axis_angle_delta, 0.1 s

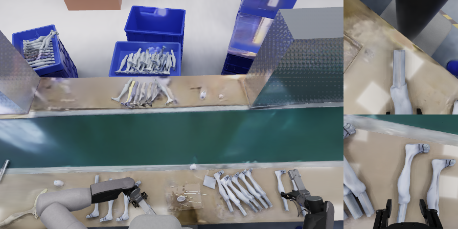R 248 -680 105, 34 -10 -93, 11 -98 15, 51. L 232 132 23, -11 -9 -99, -64 76 0, 50. Camera 78 -29 1309, 49 -2 -87, -3 -100 1

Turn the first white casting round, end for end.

right position: 0.0 0.0 0.0; gripper: 5.1
left rotation: 0.32 0.29 0.90 0.1; gripper: 4.6
